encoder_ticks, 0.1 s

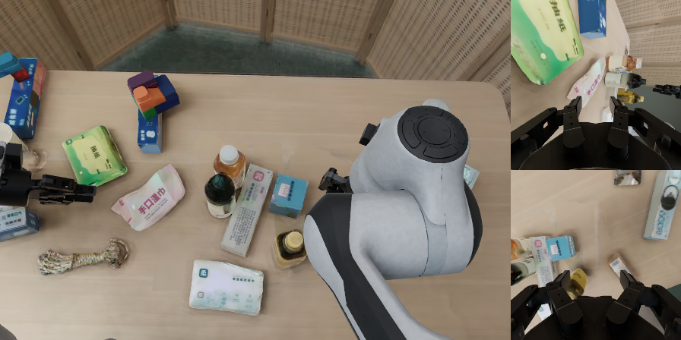R joints 1 -37 15 -165 8 133 -15, 330 -176 233, 9 -3 -100, -38 -93 -1, 79. L joints 29 27 14 -130 -51 97 31, 367 367 88, 10 -89 -44, 2 -44 90, 45. Camera 112 12 895, 38 -1 -92, 5 -100 3
2059,1624,2214,173,2142,3558,1875,79,2381,2357,2212,567,1464,3151,2405,45

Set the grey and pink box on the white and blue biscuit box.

2155,1580,2320,167,2198,3544,2007,79,2376,2270,2230,544,1517,3112,2347,45
